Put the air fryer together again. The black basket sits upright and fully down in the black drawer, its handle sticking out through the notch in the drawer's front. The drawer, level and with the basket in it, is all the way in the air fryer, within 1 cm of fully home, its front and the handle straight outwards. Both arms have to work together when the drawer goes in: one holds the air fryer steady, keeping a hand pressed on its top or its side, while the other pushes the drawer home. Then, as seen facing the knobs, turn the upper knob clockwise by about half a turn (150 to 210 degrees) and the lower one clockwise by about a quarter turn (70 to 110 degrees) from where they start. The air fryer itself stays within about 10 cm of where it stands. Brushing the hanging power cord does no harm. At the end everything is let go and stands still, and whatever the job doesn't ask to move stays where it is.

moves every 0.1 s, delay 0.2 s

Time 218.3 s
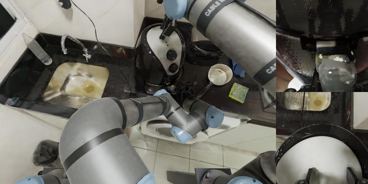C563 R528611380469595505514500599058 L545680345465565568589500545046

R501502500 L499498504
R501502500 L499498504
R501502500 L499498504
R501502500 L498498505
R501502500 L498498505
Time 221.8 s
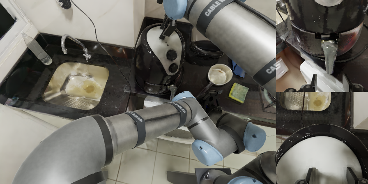C563 R528611380469595505514500599058 L554657322467569565589501545046

R501502500 L415442527486506499500
R501502500 L403438524486508497500
R501502500 L393436518486511496500
R501502500 L387437510487513495500
R501502500 L412453505491511496500
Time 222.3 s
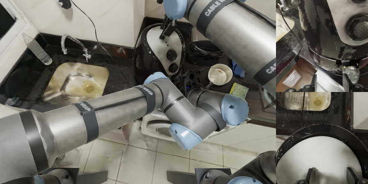C563 R528611380469595505514500599058 L531640330471577557592505539046

R501502500 L411457498492512496500
R501502500 L411461490494514496500
R501502500 L405462483496516495500
R501502500 L404465476498518495500
R501502500 L408470470500519495500
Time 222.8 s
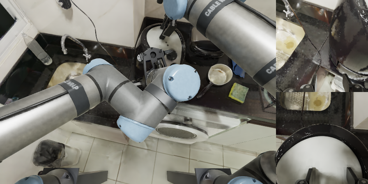C563 R528611380469595505514500599058 L502625330483584552597504526046

R501502500 L417477466503520496500
R501502500 L427484464505519497500
R501502500 L439490465507518499500
R501502500 L450495467507516500500
R501502500 L460499472507514501500
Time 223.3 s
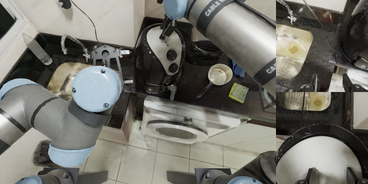C563 R528611380469595505514500599058 L476617321497583555600499506046

R501502500 L470501477507511501500
R501502500 L479502484505508501500
R501502500 L487502490503505501500
R501502500 L493502494502503500500
R501502500 L496501497
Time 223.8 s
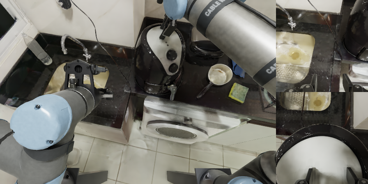C563 R528611380469595505514500599058 L466616313504579561600500494046

R501502500 L498501499
R501503500
R501502500
R501502500
R501502500
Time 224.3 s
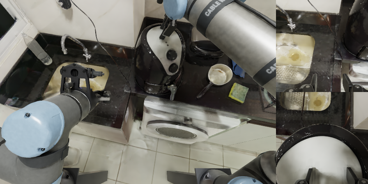C563 R528611380469595505514500599058 L465616313505579561600500492046

R501502500
R501487500
R501472500
R501458500
R500447500
R500456500
R500469500
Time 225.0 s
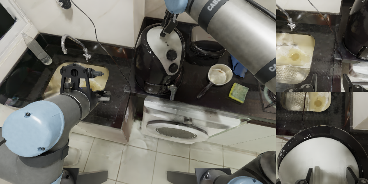C563 R528605380469595504514500599058 L465617313505579561600500492046

R500482500
R500491500
R500496500
R500498500
hold
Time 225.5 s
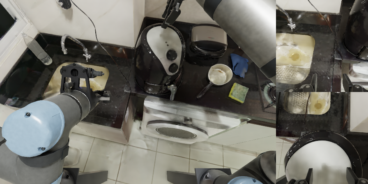C563 R528597380469595504514500599058 L465616313505579561600500492046

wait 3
R500501499502500500500
R500501496504501500500
R501502490507502500500
R502502483512504500500
R503503475516505500500
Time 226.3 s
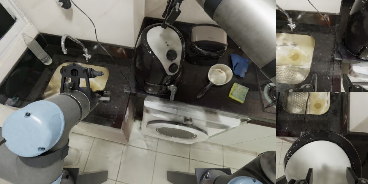C563 R528598380469595506514498599058 L465616313505579561600500492046

R506505468519507500500
R509507461522509501500
R514510456525510503500
R519512451526512505500
R524515448527512507500
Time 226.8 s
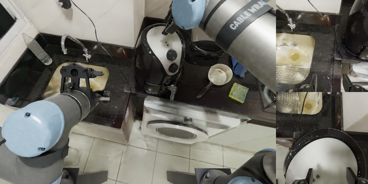C563 R530599371471592526521480596058 L465616313505579561600500492046

R528517447526513509500
R531518448524513511500
R533519451522512511500
R532518456519510511500
R529516463516509510500
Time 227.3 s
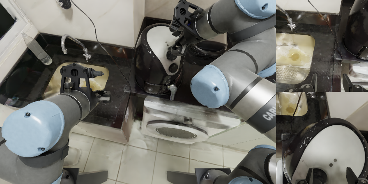C563 R537604356469579553535458583058 L465616313505579561600500492046

R522512473511506508500
R515508482507504506500
R509505490504502503500
R505502494502501502500
R502501497
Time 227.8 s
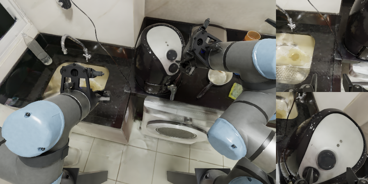C563 R544608347467568565545451574058 L465616313505579561600500492046

hold
hold
hold
hold
hold
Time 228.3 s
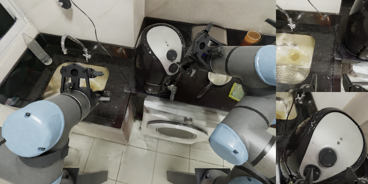C563 R545608346466567566546451574058 L465616313505579561600500492046

R496506507
R488520522
R481536536
R481541540
R485533532
R490523522
R495513512
R498506507
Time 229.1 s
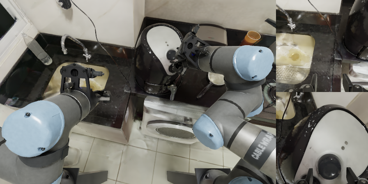C563 R540618355466567566546451574058 L465616313505579561600500492046

R499503504
R500501502
hold
hold
hold
